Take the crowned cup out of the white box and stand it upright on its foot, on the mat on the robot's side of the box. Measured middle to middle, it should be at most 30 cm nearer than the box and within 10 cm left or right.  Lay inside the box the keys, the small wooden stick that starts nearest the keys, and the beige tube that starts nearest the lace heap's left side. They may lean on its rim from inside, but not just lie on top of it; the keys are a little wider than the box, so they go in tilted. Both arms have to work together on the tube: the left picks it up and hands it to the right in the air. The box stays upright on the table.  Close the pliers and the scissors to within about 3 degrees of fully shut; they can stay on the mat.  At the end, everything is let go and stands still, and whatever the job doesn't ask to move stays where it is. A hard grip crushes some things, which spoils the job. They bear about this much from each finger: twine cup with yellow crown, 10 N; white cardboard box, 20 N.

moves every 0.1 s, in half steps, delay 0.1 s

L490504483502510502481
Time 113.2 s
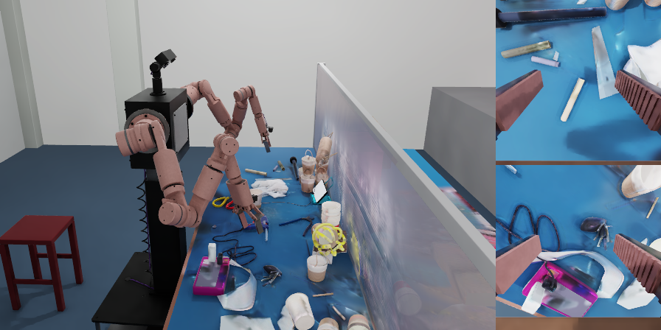C520 R505681585531595498556480420082e454652559 L528681805530595498492500400081e481655832

L480508464504518504481
L461516430509536505486
L446522403513552507500e527484489
L436526388513560509500e537476484
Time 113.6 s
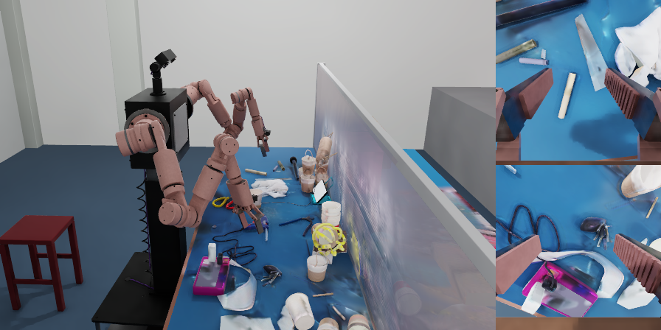C520 R505681585531595498556480420082e454652559 L520684792526597497467506406062e484655828

L430528388515564509500
L430528380513566509500
L429526378513566511500e539476426
L431526378511566509500e536472422
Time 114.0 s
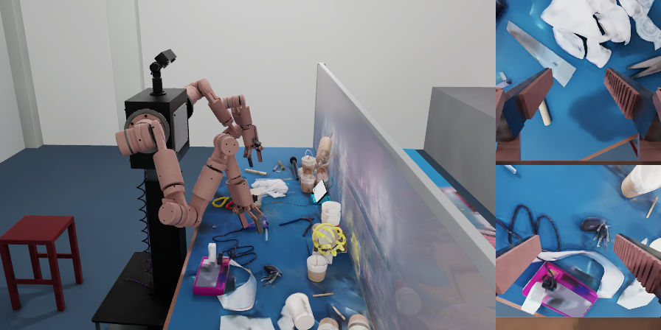C520 R505681585531595498556480420082e454652559 L507690771519598497430511429062e490652819

L434524384511566507500
L432524380509566509500
L432524380509566509500
L430524380509564509500e472502384
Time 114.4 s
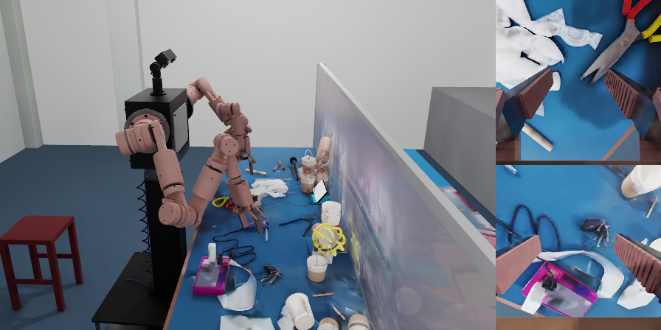C520 R505681585531595498556480420082e454652559 L493696746511599498404510473062e494648800

L430524380507564509500e458506384
L430524384503560512500
L435522394503558510500
L454512424503540506500e459496428
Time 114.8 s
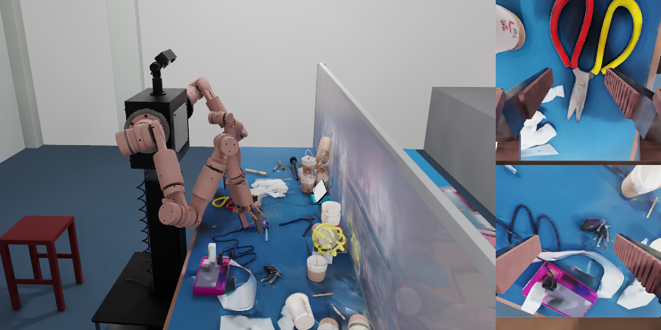C520 R505681585531595498556480420082e454652559 L479702722503600499402503521062e488648779

L469506449502524504500e454510446
L477504474501510506500
L491500491
L496498496
